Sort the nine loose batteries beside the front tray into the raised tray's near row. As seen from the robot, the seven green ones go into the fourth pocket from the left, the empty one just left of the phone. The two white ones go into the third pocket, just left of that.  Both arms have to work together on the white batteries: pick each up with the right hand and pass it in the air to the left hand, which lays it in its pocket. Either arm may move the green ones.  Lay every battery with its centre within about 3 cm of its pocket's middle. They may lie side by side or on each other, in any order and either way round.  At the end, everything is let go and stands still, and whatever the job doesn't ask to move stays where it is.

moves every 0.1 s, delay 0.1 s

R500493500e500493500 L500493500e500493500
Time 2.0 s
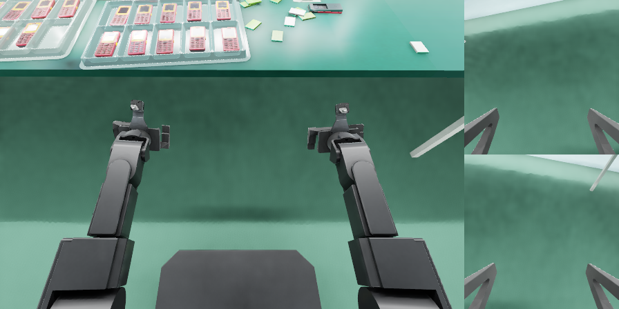C560 R578632348511554584599484497099e581608231 L438630350489552585598517501099e432607232

R500489498e500486499 L500487499e501486499
R500482499e500479499 L500481499e501479499
R500476499e500474499 L501475499e501474499
R500472499e500470499 L501471499e501470499
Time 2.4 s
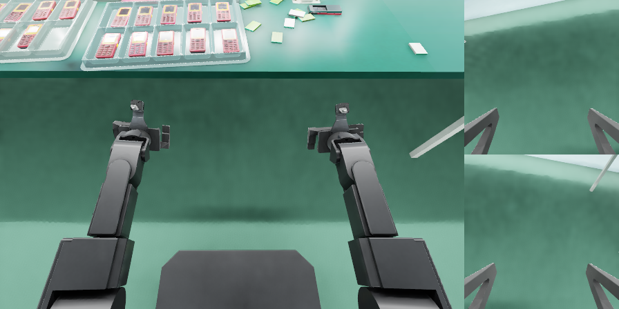C560 R574632349511554584599484497100e578607232 L434629350489552585598517502100e429607233

R500468499e500466499 L501467499e501466499
R500464499e500462499 L501463499e501462499
R499461500e499458499 L500460500e501458499
R500461500e499454499 L500460500e501454499
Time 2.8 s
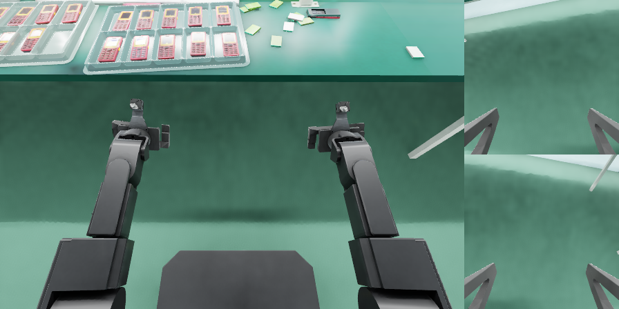C560 R572631352510555583599484498100e577608235 L433629353488553584598517503100e428608235

R501461500e499450499 L500460500e502450499
R501461500e499446499 L502459501e503447499
R500460501e497443499 L502459501e504443499
R500460501e495439499 L502458502e506440498
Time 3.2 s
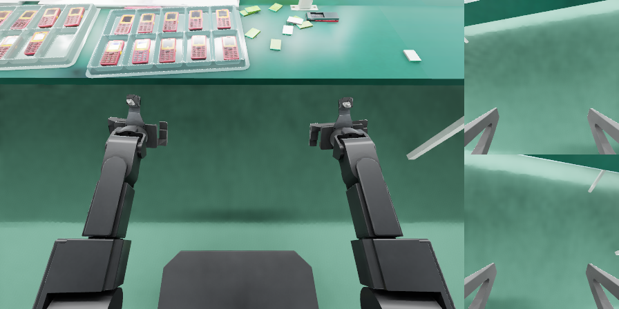C560 R577625349510555583599485498100e582606232 L437623349488554584598517503100e431605232

R501459502e494436499 L501458502e507436498
R501466502e494439499 L501464502e508440498
R501473502e493442499 L501472501e509443497
R500472501e492438498 L501471501e510439496
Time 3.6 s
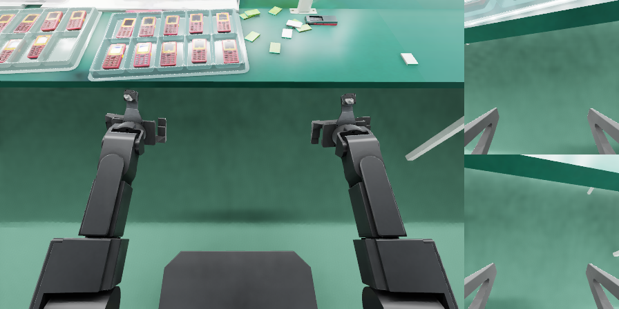C560 R574623349510554583599484499100e581606232 L434620348488553584598517504100e428605232

R500474500e492441498 L501474500e510442497
R500470501e492437498 L501470500e510438497
R501474500e492440498 L501473500e510441497
R500470501e492436498 L502469501e510437497
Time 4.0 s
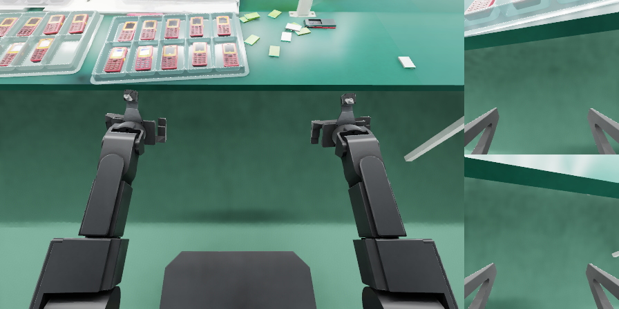C560 R574622349511554583599484498100e580605232 L434619350488553584598517503100e427604233

R501473501e492439498 L501472500e510440497
R500475501e492442498 L502475501e510443497
R501472501e492438498 L501471501e510439497
R501474500e492441498 L501474500e510442496
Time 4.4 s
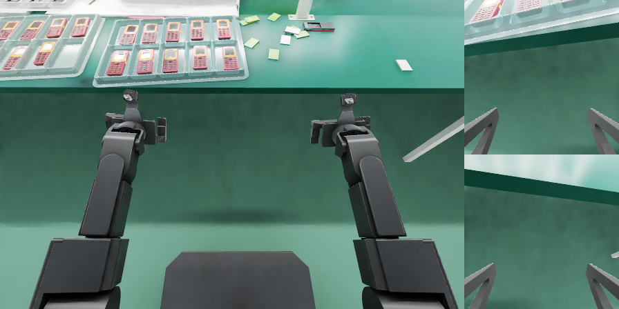C560 R577623350510554584599485498100e584606233 L437620350488553584598517503100e432605233

R501470501e492437498 L501470500e510438496
R501474501e492440498 L501473500e510441497
R501469501e492436498 L501469501e510437497
R501473501e492439498 L501472500e510440496
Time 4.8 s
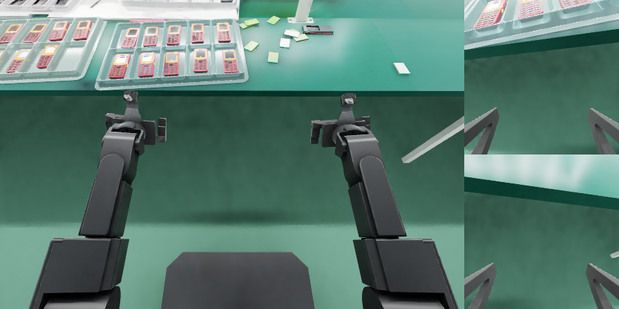C560 R575619344512555583599485496100e580602227 L435616346489553584598517501100e427601230

R501475501e492442498 L501475501e510443496
R501479501e492445498 L501478501e510446496
R501481500e492448498 L501481500e510449496
R501485500e492451498 L501484499e510452497
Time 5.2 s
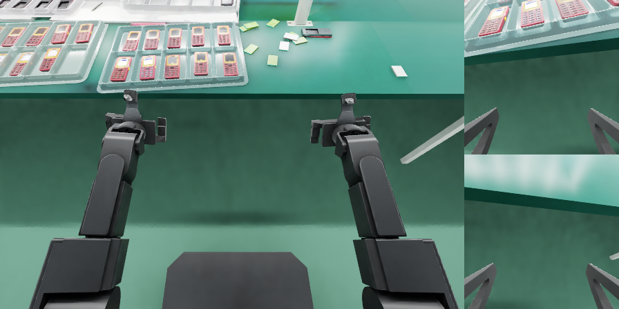C560 R576624347512553584599485496100e580608230 L436622350490552585598517501100e427607233

R502485499e493454498 L500485499e509455496
R501485499e493457498 L501485499e509458497
R501484499e493460498 L502485499e509461497
R500485499e493463498 L503485499e508464498
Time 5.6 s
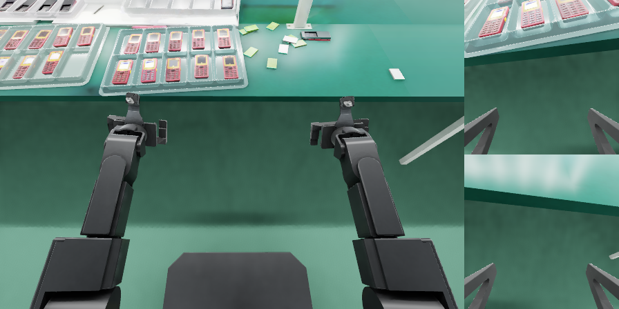C560 R575624351510554584599485498100e581605234 L434621351488552584598518502100e428604234

R499484499e493466499 L501484499e507466498
R499484500e495468499 L499484499e505468498
R500484500e496471499 L499485499e504471498
R501484499e497474499 L499485498e503474498
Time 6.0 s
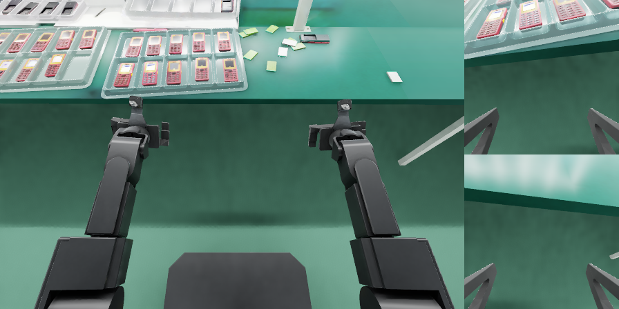C559 R574629349511554584599485497100e578607231 L435626351490552585598517501100e428606233

R500484499e498477499 L499485498e502477498
R499484499e499479499 L500484499e501479499
R499486500e499482499 L500484501e501482500
R499488500e499485500 L500486501e501485500
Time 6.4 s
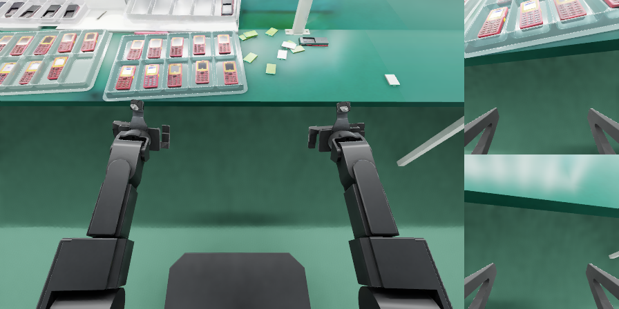C560 R578630348510554584599485498100e582607231 L438628348489553584598517502100e433606231

R499491500e499488499 L500488501e501488500
R499493500e499491499 L500491501e500491501
R499496500 L500494501
L501496501
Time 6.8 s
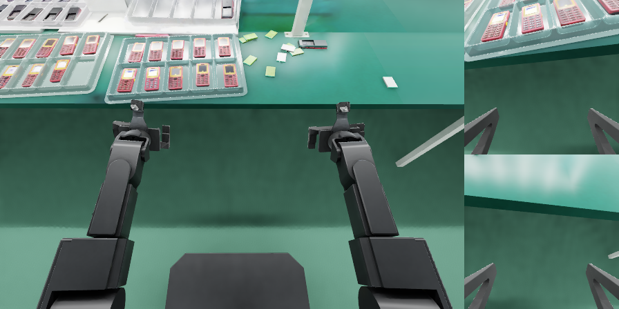C560 R576628355510554583599485498100e580604238 L435626355489553584598517502100e431604237

L501497501
L501497501
L501498501
L501498501
L501498501
L501498501
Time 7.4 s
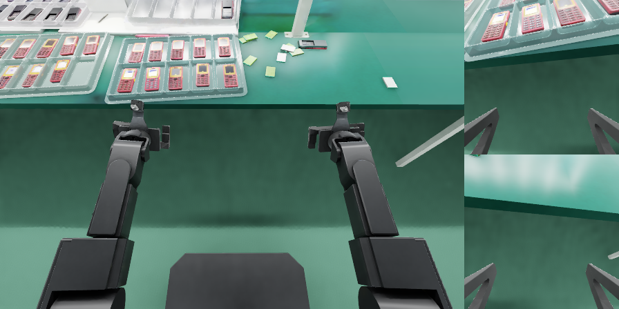C560 R576628355510554584599485498100e580604238 L435626355489553584598517502100e431604237

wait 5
R499497502e502499502
R494487508501497500500e508496508
R485472518504492500500e516493517
R480454527506488499500e526487528
R476437533508485498500e534481537
R468431530508482497500e539475542
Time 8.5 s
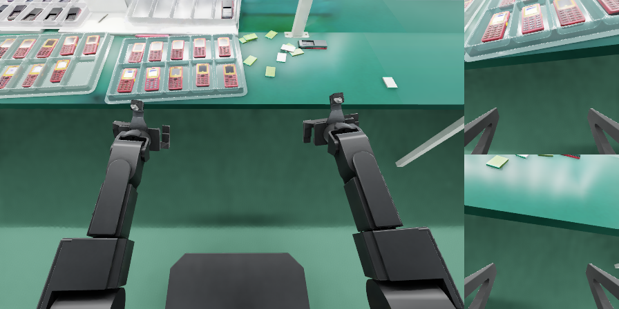C560 R568620361500553585598485509100e586601244 L435626355489553584598517502100e431604237

R463434521505479495500e542469543
R461438511503477493500e544461543
R463444501501477491500e546454542
R467455488498476488500e546447539
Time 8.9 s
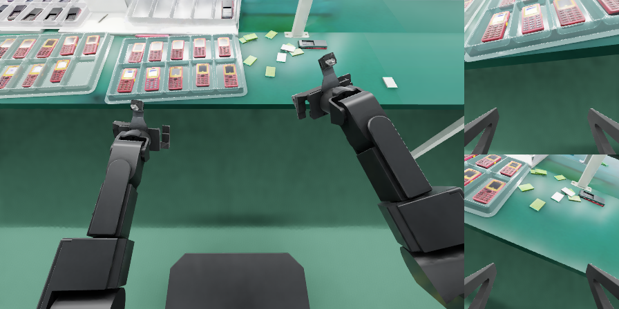C560 R552599367479552583591480536100e602589260 L435626355489553584598517502100e431604237

R476467477495477486500e545442533
R489479467491479484500e544437526
R502490460487482482500e541434519
R515498454485484481500e538434511
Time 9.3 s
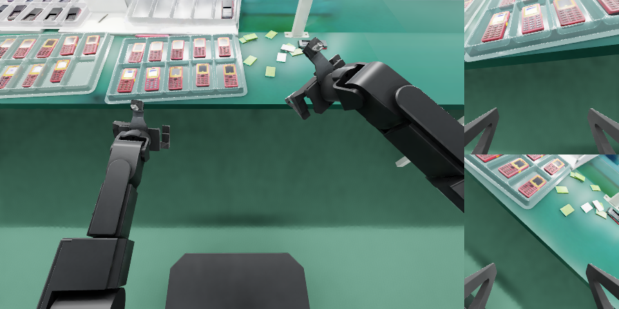C560 R544590356467567566571472565100e619567273 L435626355489553584598517502100e431604237

R526503448483487481500e535435502
R537506444481491482500e531438495
R542505442481494484500e528443488
R545503442481497485500e524448484
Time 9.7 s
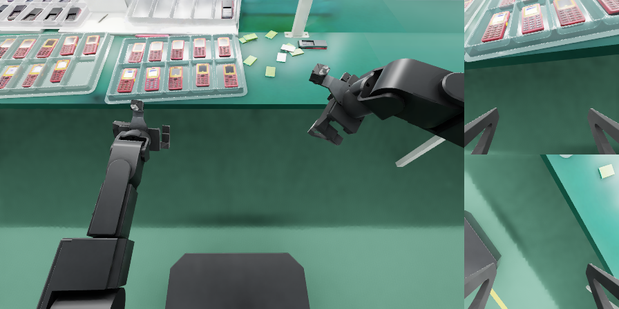C560 R553593337476587542553476581100e630545275 L435626355489553584598517502100e431604237

R543501443481499487500e520455481
R538498447482500489500e516462480
R532497452484501492500e513468481
R525495460487502495500e510475482
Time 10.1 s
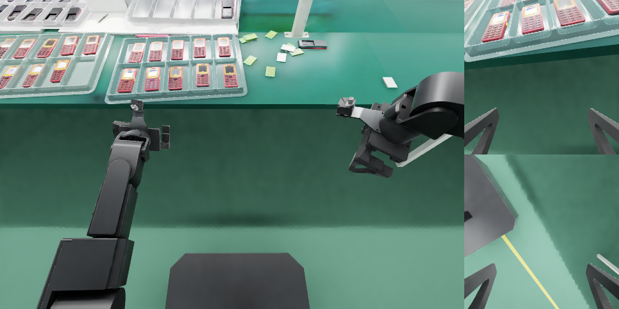C560 R571596312495599512549492587100e639527268 L436626355489553584598517502100e431604237

R519495469491502496500e508481484
R511495481495501498500e505488490
R504495490e502493495
R501495497
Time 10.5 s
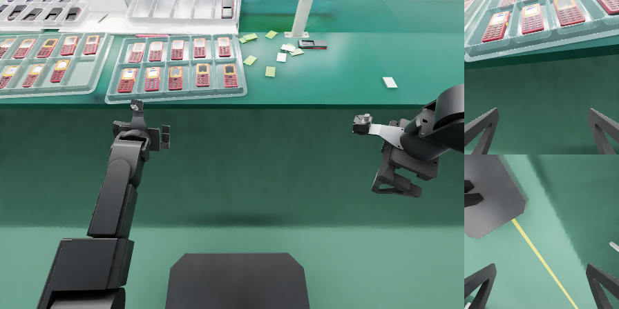C560 R578596302500600501550499587100e641521263 L436626355489553584598517502100e431604237

R501496498
R501496498
R501496498
R501496498
R501497499
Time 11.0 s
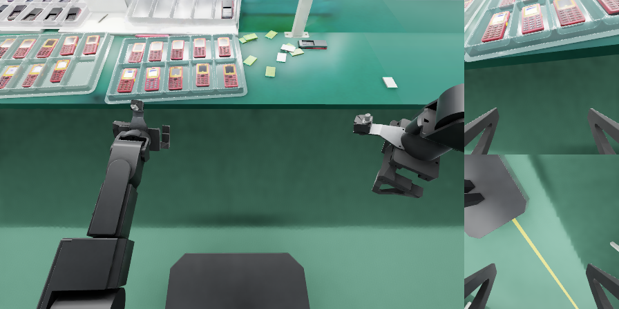C560 R578595302500600501550499587100e641521263 L436626355489553584598517502100e431604237

R501498499
hold
L503498500e499499500
L511492501503501501500e497499501
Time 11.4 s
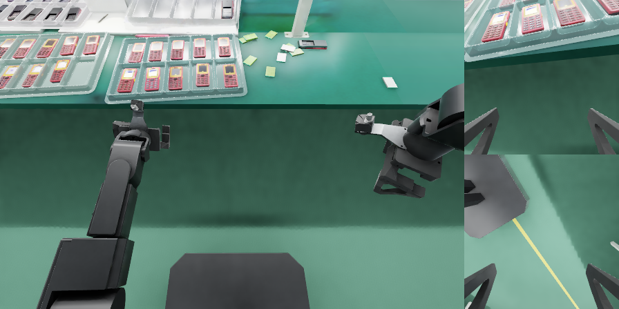C560 R578595302500600501550500587100e642520263 L435626355488553584598517503100e431604238

L525484502506503501500e495498503
L538478501507505502500e492497504
L546475497509506502500e489496505
L554473491510508500500e488495505
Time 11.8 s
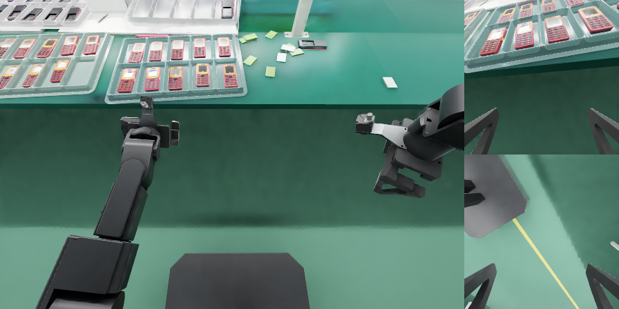C560 R578595302500600501550500587100e642520262 L445620356489545589598518503100e430603239

L561475482509509498500e489495504
L563476473509509497500e489495504
L564480465508510496500e489495504
L559484458506510495500e490495503
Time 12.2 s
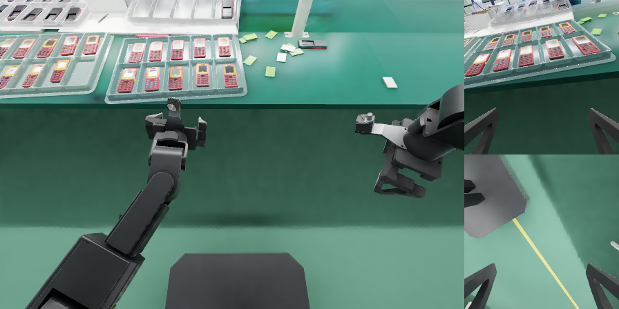C560 R578595302500600500550500587100e642520262 L468609349497532595599515498100e426602242

L552488454503509493500e491496502
L544492453502508493500e493496502
L536494456501507494500e494497501
L527498461499506495500e494497500
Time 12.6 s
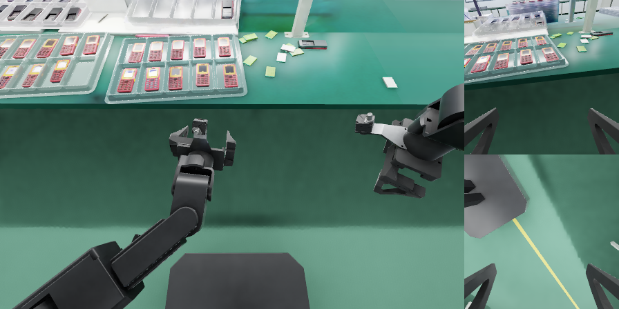C560 R578595302500600501550500587100e642520262 L486604333508525596599506490100e424601243

L518499469499505496500e495497499
L511501479498504498500e495498499
L504502490e497498499
L500501496
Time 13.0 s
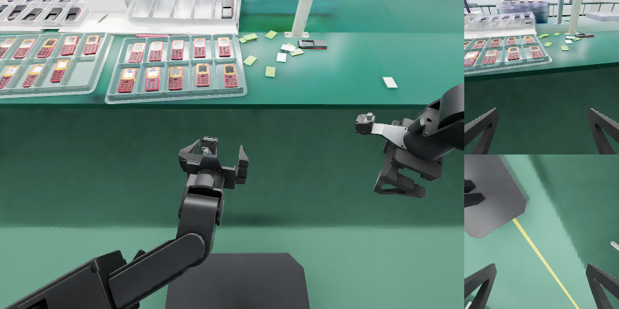C560 R578595302500600500550500587100e642520262 L493603323514525596599501485100e423600244

L499502497
L499502497
L499502497
L499502497
L499502497
L500501498
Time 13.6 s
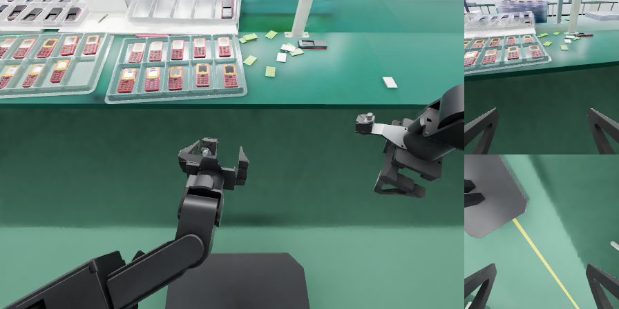C560 R578595302500600500550500587100e642520262 L493603323515525596599501485100e422600244

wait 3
B505500501
B510501502
B515501503
B519501503
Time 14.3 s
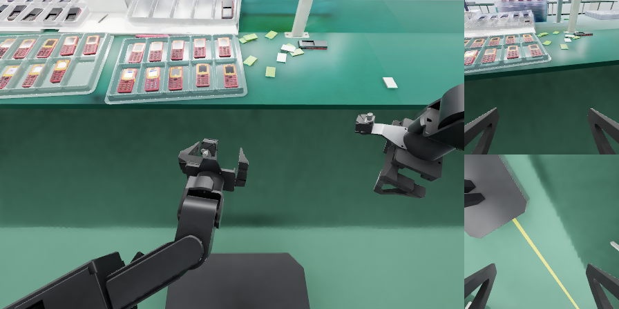C560 R578595302500600500550500587100e642520263 L493603323515526595599501484100e422600244

B520502504
B520502504
B520503504
B520503504
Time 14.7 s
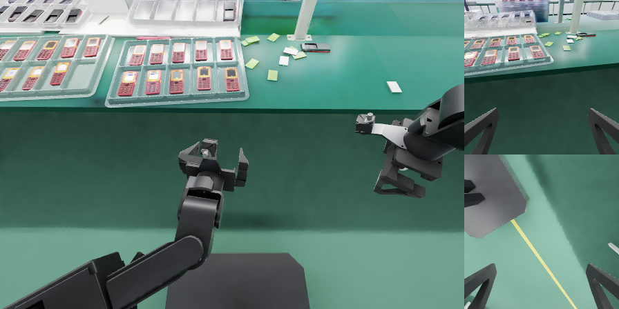C560 R577597296500600500550500587100e641522257 L493606317515526595599501484100e421602238

B520503504
B520503504
B520503504
B520503503
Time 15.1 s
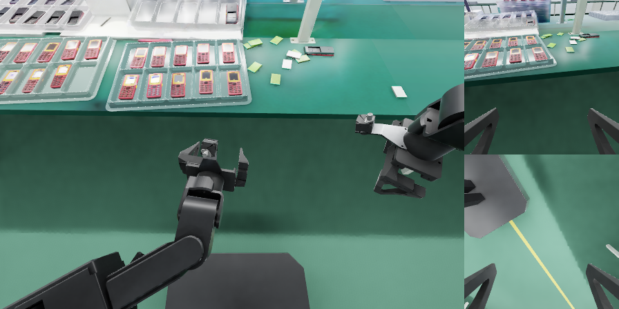C560 R575598298500600500551500586100e639523259 L490606319515526595599501484100e419603241

B520503503
B520503504
B520503504
B520503504
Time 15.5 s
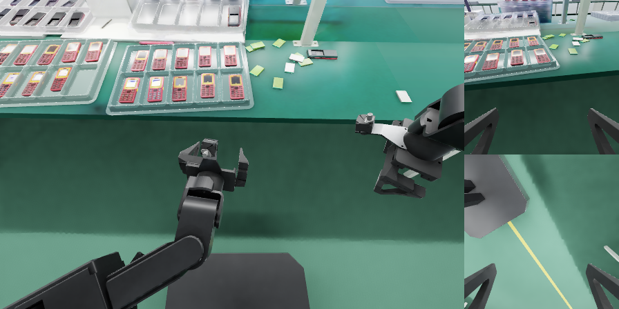C560 R579598299500600500550500587100e642524260 L494607319515526595599501484100e423603240

B520503504
B520503503
B520503503
B520503504
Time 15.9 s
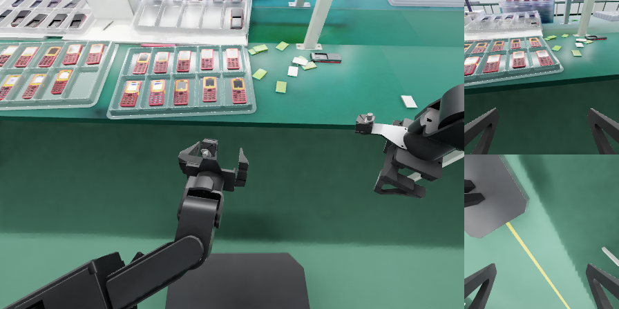C560 R577595296500600500550500587100e640520257 L491604316514526596599501485100e421600237

B520503504
B520503504
B521503504
B521503504
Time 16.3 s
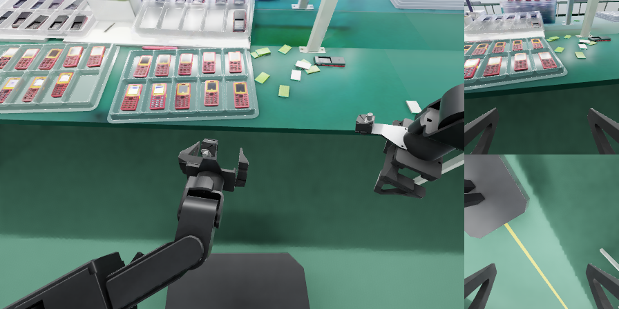C560 R580596296500600500550500586100e643521257 L495605317515526595599501484100e424601238

B521503504
B520503503
B520503503
B520503504
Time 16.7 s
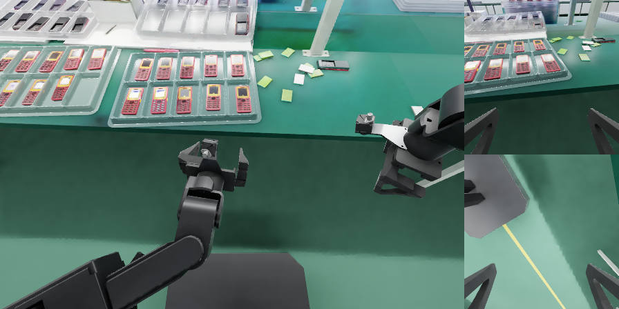C560 R578599296500600500551500586100e641524257 L493607317516526595599501484100e421604239

B520503504
B520503504
B520503504
B520503503
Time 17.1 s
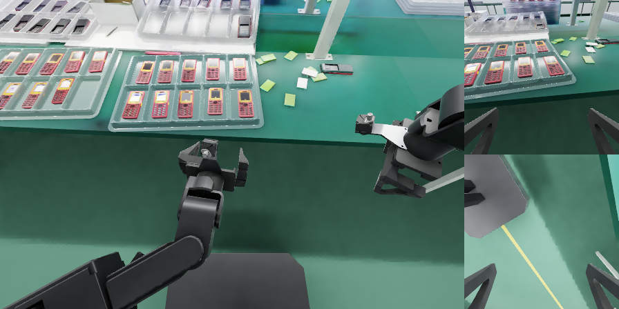C559 R576596298500600500549500587100e640521260 L491604318514526596599501486099e421601238

B520503503
B520503504
B520503504
B520503504
